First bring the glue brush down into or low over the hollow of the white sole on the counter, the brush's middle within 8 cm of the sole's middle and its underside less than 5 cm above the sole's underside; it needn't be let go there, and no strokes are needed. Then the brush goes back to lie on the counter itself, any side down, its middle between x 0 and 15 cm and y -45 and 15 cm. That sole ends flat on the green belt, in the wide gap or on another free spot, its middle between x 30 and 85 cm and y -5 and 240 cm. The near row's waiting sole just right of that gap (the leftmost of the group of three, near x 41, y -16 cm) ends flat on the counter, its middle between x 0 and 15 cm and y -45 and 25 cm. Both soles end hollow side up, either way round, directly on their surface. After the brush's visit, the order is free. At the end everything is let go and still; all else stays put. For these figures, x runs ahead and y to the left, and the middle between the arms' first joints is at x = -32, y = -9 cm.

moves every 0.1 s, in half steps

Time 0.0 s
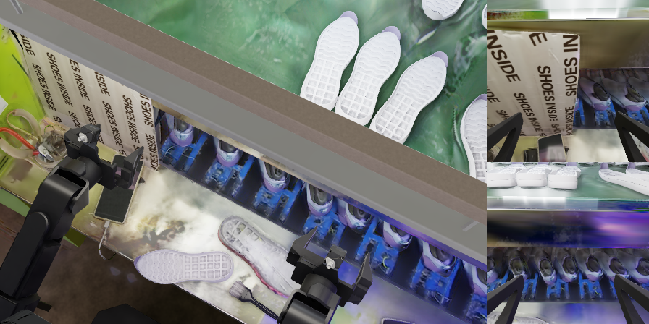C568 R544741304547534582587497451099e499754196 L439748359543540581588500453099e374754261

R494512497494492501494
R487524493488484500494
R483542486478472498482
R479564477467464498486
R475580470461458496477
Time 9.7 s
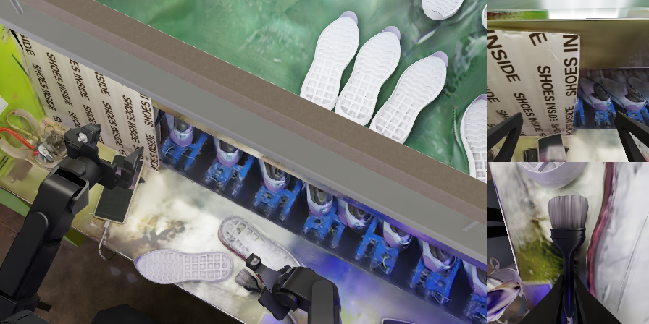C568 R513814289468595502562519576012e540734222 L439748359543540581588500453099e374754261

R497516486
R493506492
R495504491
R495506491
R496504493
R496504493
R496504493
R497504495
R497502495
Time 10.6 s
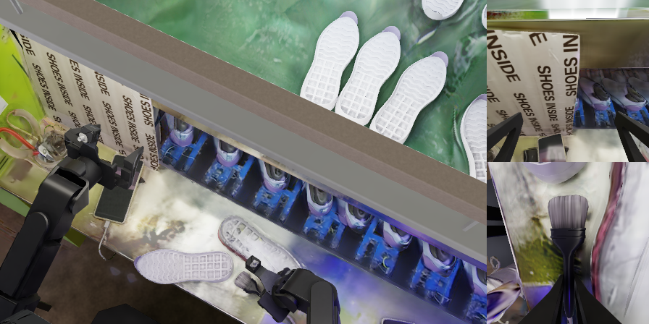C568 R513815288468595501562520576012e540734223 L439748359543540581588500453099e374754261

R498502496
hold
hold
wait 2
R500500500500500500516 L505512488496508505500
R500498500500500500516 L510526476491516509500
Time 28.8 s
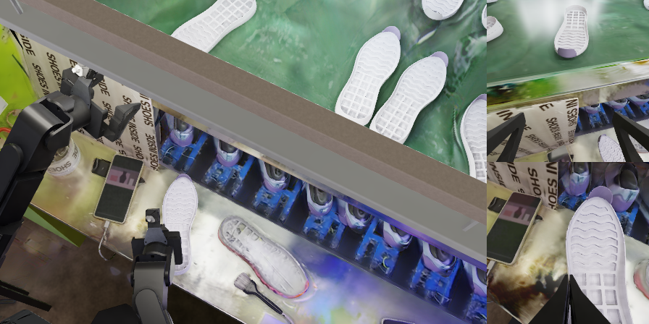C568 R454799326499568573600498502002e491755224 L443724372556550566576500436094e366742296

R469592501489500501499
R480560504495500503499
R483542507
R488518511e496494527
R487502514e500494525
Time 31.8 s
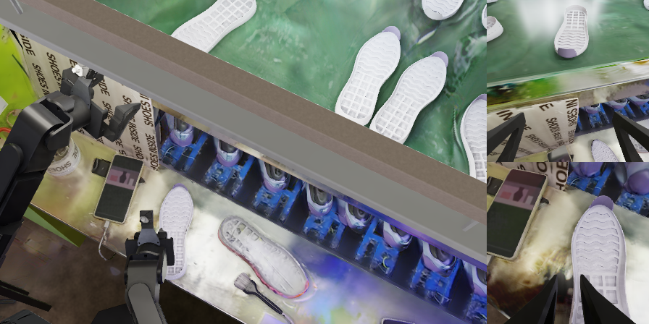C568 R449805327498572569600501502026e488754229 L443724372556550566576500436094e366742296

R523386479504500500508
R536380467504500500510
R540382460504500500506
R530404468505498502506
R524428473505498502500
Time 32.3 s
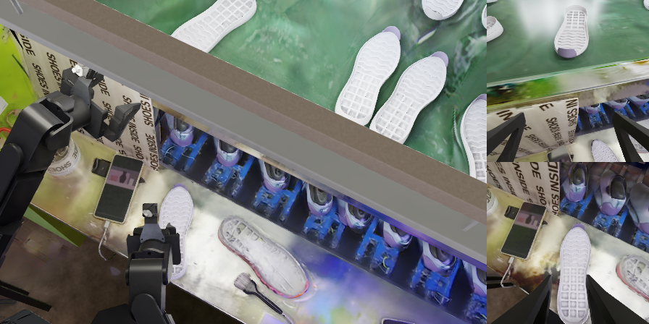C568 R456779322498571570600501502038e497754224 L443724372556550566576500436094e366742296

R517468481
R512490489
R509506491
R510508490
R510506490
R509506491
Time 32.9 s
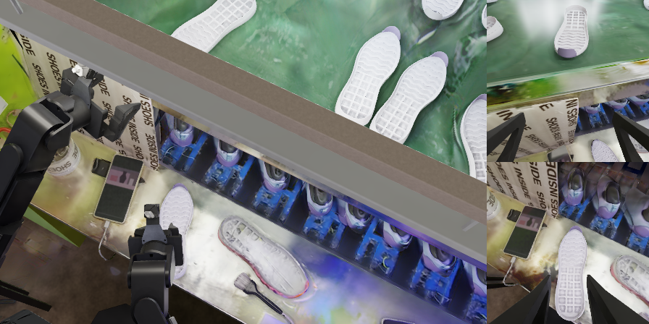C568 R458775321498570571600500503039e499754223 L443724372556550566576500436094e366742296

R503504494
R499504494
R500504496
hold
hold
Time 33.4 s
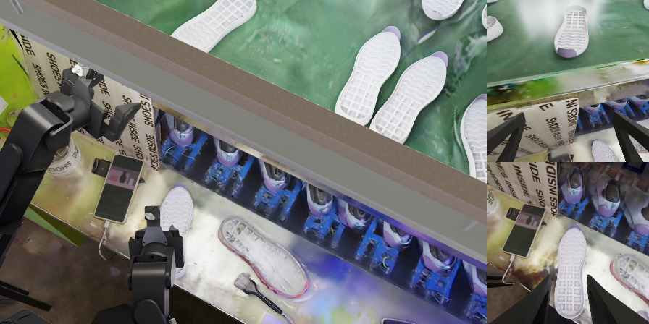C568 R458776320498571571600500503039e499754222 L443723372556550566576500436094e366742296

hold
hold
hold
hold
hold
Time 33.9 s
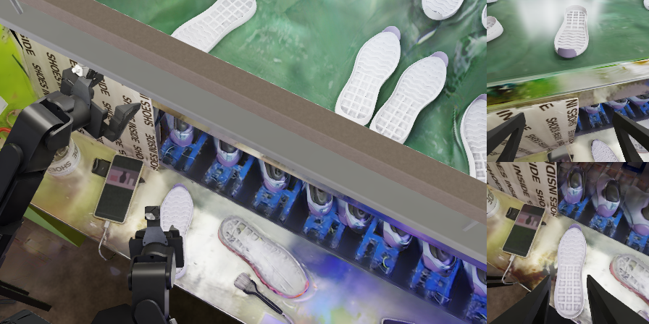C568 R458776320498571571600500503039e499754222 L443723372556550566576500436094e366742296

hold
hold
hold
hold
hold
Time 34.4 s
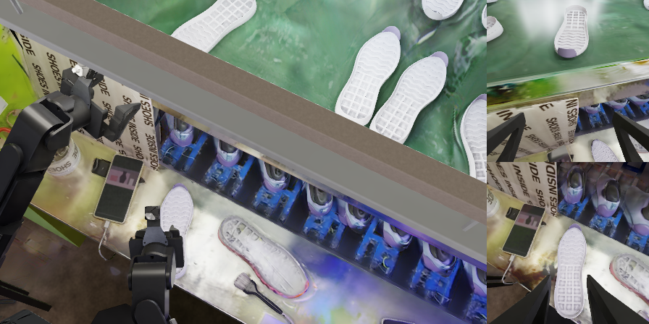C568 R458776320498571571600500503039e499754222 L443723372556550566576500436094e366742296

done
